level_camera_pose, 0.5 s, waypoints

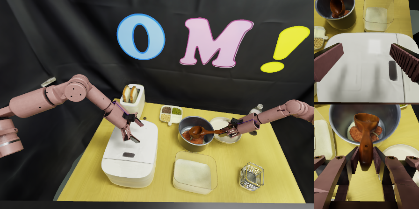R 353 681 459, -48 85 22, 43 0 90, 25. L -73 578 383, 57 82 -8, -13 -1 -99, 81. Base. Camera 841, 0 71 70, 100 0 0
R588670365452585522543500590025 L482645346557582492487499401081 B500500500

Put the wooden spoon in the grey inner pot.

R588673364452585522543500590048 L482645346557582492487500401081
